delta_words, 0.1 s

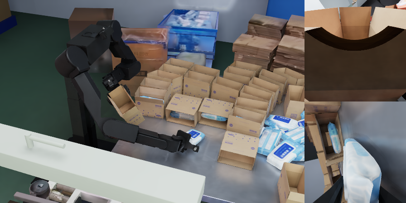R 190 1213 1427, 51 42 75, -27 91 -32, 41. L -158 1102 1599, 53 32 -79, -82 43 -38, 88. Camera 1253, 0 56 83, 100 0 0

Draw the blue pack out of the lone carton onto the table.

R up 15 away 5 tipnear 3 ccw 1 open 9 L right 0 close 6
